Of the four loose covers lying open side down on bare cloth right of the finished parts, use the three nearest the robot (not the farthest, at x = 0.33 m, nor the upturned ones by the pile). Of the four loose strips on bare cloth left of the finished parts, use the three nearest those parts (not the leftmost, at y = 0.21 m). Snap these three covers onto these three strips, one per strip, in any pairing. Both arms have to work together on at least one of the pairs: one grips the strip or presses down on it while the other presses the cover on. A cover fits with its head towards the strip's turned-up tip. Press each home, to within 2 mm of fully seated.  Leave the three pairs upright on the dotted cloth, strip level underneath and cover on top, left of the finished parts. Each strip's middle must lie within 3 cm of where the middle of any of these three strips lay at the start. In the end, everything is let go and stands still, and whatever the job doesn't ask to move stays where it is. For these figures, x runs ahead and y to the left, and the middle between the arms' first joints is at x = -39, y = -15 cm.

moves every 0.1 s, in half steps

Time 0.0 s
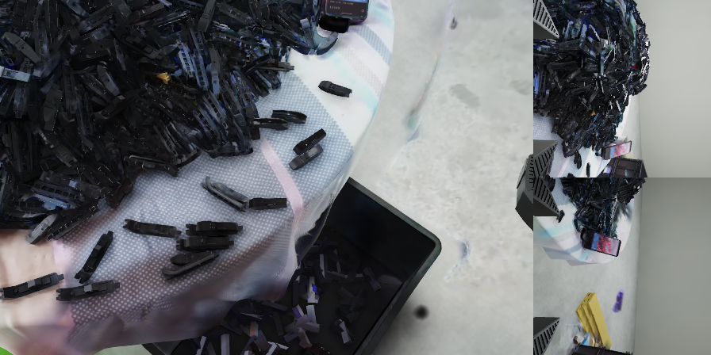C562 R573608317486527595599499515108e587636192 L425611289520527594598501479108e434628157

R479514502497488497460 L509514507488498490460
R459528505494476492460 L518528511478496483460
R450536509493470490460 L522524517478496483460
R446540508490466491460e576478519 L522524517476496481460e472518575
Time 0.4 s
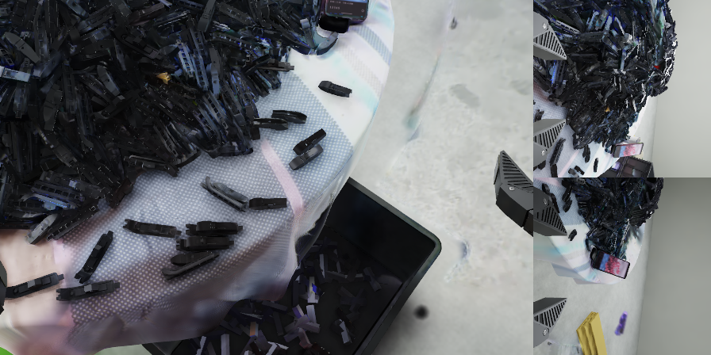C562 R564614318471533590594496533068e595634193 L429618291522539589597485482066e431632168

R444538507490466491460e578474526 L522524519476496481460e478520592
R452538509491468487461 L510528517476494483460
R445538509491466489473 L517524519477494479460
R445538509493466490487 L511526520474494480467e448482537
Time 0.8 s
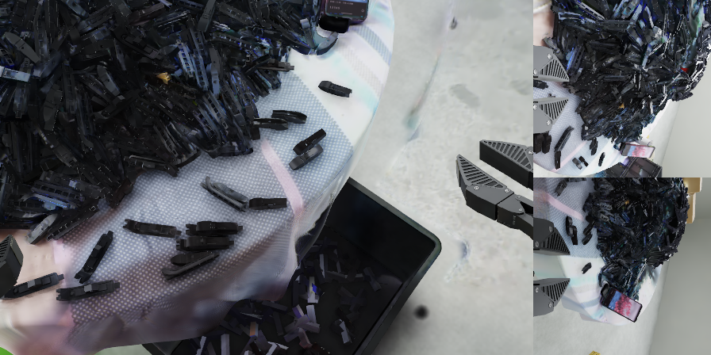C562 R553622319452541578583492555027e609628200 L434623294525551582595470490012e425633182

R445536509493468490500 L514538516471494477480e431466508
R446540508491468489500 L518542516469494477495
R445536509493466490500 L521552512467496478500
R445536509493466490500 L523546513471496479500e438454497
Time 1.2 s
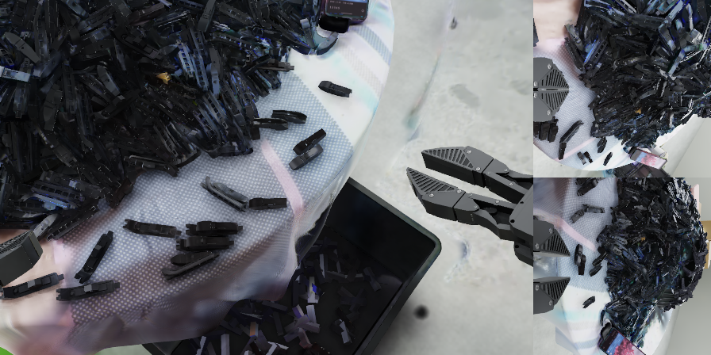C562 R541630320438549561566491575025e616622210 L438630298531562572588453502000e412626184

R447538510491468489500 L521544512472496480500e447458504
R447536510491468489500 L523546508470498481500
R447536512493468490500 L524542511471496479500
R447536512493468490500 L523538515472494480500
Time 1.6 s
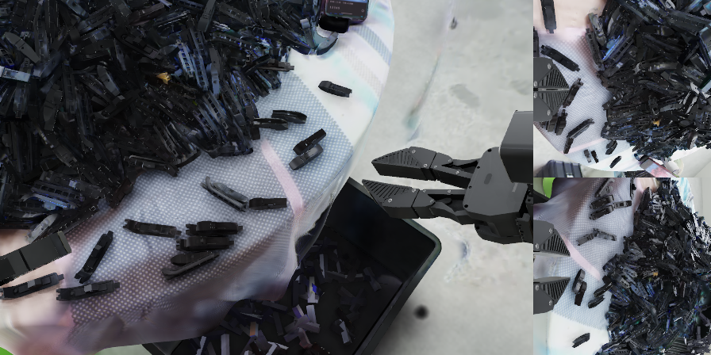C562 R529638321429558541545493589025e617616223 L443638300540570560580442515000e404619186

R447538510493466490500 L523538513472496480500
R449534512493466490500 L521538514472496480500
R470520510496482493500 L510524509484498489500
R473514509498486493500 L510520507486498492500
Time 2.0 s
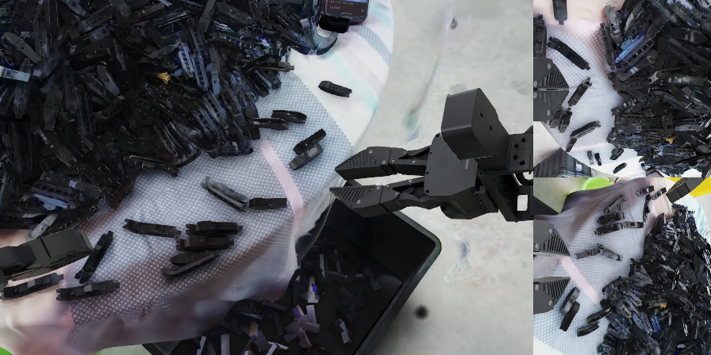C562 R521645322427564524527495596025e613611235 L446644302547573549572436526000e401616192

R465522505495480495500 L514520508483496487500
R463522506495480495500 L512524510484496489500
R481512507497490495500 L507514506491498495500
R484506506499490498500 L505510505493500496500
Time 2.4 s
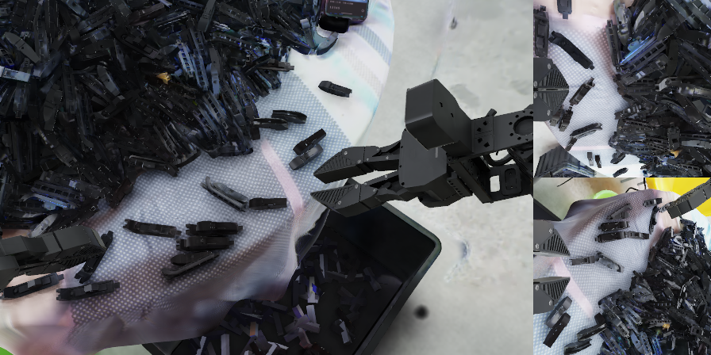C562 R515648323427567513516498599025e609609241 L449647304551574543568434533000e400615195

R484510504499488498500 L507510504491500493500
R484512504499490498500 L505512505491498493500
R486508504499492498500 L503510505493498494500
R487506502499494498500 L503508503493498496500
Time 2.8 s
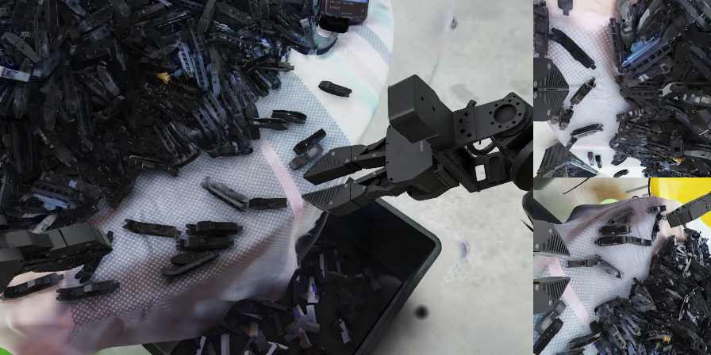C562 R512650323427568508509499600025e605608244 L450649304554574540564433537000e400615198

R487506502499494498500 L503506503495498496500
R489506503499494498500 L503506503495500496500
R491506504499494498500 L503506503495500496500
R491504502 L501506502
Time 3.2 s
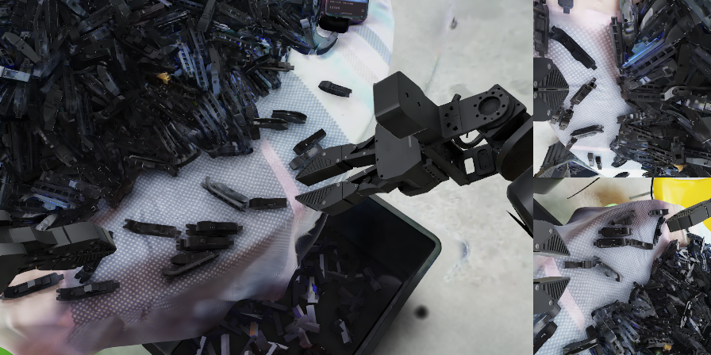C562 R510652323428569504505500600025e603607247 L451650305555574537563433540000e400615199

R495502503
hold
hold
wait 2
R480504498
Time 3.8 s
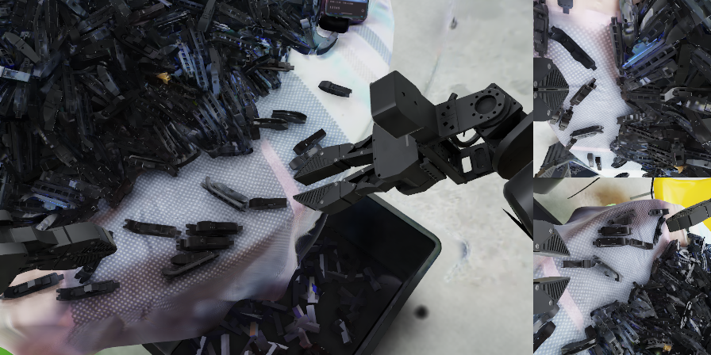C562 R509652324428569504505500600025e602607247 L451650305555574537563433540000e400615200

R460510495500498500500
R450514494
R452516499
R465520500
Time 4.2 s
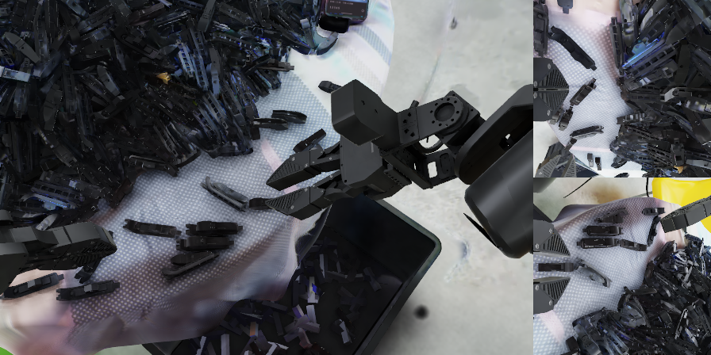C562 R500655323428569503504500600025e596609249 L451650305555574537563433540000e400615200

R477524502
R487520502
R492516500
R496510499500500500476
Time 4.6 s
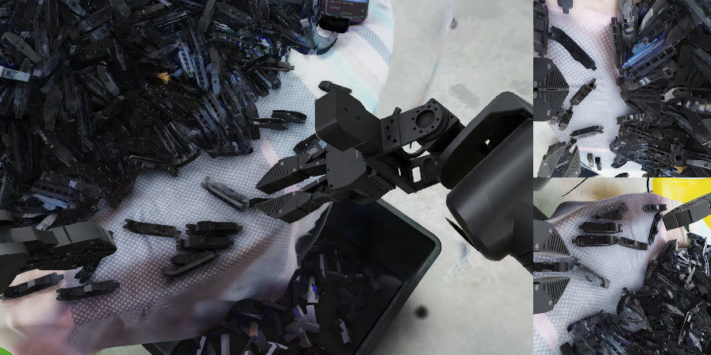C562 R497658323428569503504500600021e593609249 L451650305555574537563433540000e400615200

R498506499500500500476
R500502500500500500484
R500502500500500500491
R500502500500500500491
R500502500500500500491
R500490500
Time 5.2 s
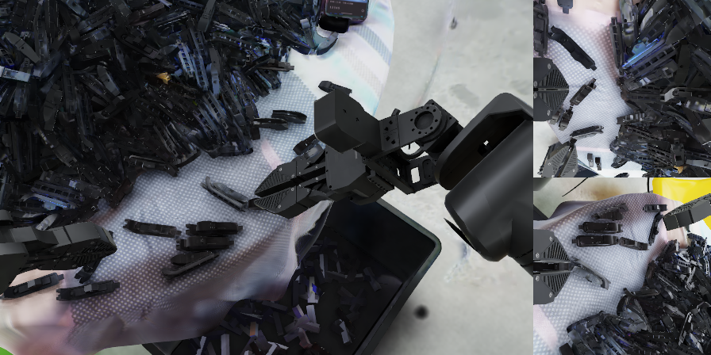C562 R497658323428569503504500600010e593609249 L451650305555574537563433540000e400615200

R500476500
R487452496
R476436495
R480454496
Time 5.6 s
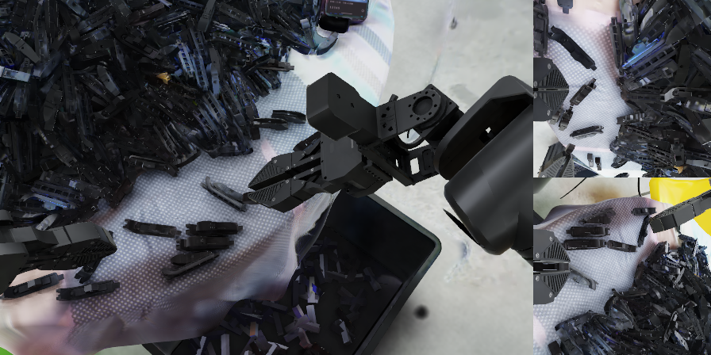C562 R494650322428570503504500600010e593608251 L451650305555574537563433540000e400615200

R492480500
hold
hold
R485498494499502502491e499504498
R454500481501506511491e494514490
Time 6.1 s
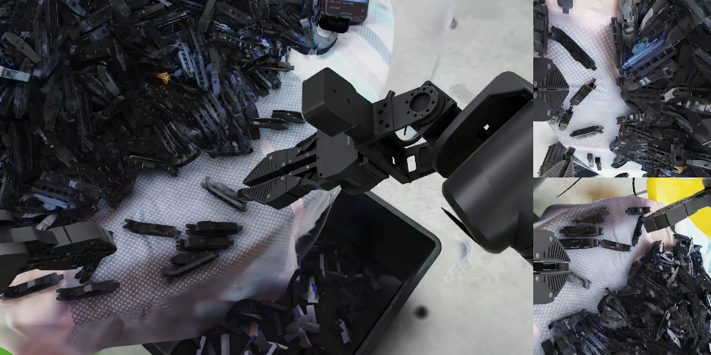C562 R492649322427568505506499600010e592608251 L451650305555574537563433540000e400615200

R420504461503508518491e491526481
R410508443501510519491e488532476
R417504441499508518491e488530476
R446502456499506512491e492520483
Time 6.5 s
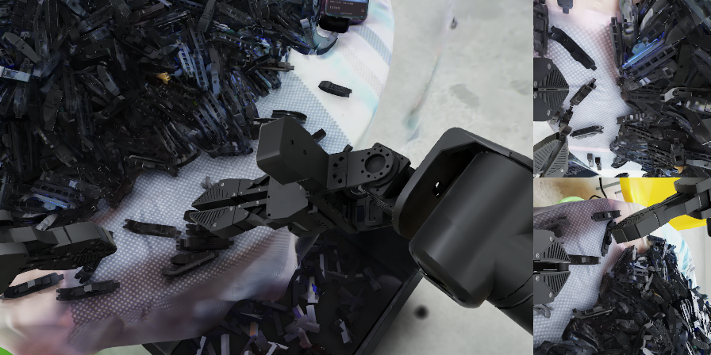C562 R476650314420558511514499599010e590613247 L451650305555574537563433540000e400615200

R477500479e496508493
R495500495
hold
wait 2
R474500503500498506491 L499504516498494499500
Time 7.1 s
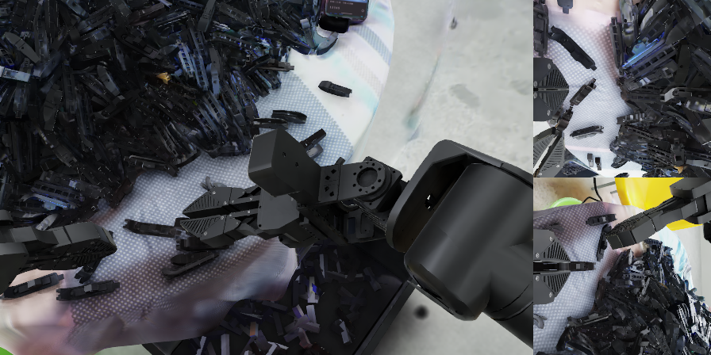C562 R473649312418556512514500599010e589614246 L451650306555575538562433541000e401615200

R450502507501498513491 L500508531498488499500
R443506504500498515491 L504510537501488498500
R447510504500498515491 L504510538501488498500
R460514503502500509491 L503510534501488498500
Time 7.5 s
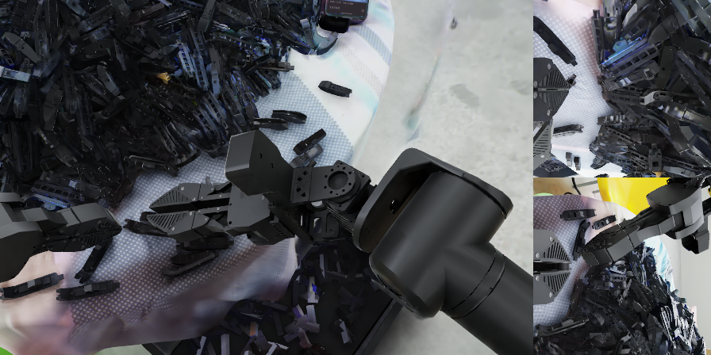C562 R462650314413548511513500599010e582616246 L451653313552574542558433547000e404618203

R470518502 L505510526500490500500
R483518501e493492510 L505512518500492500500
R494518500e504490509 L505512512500494500500
R503518503 L505514505
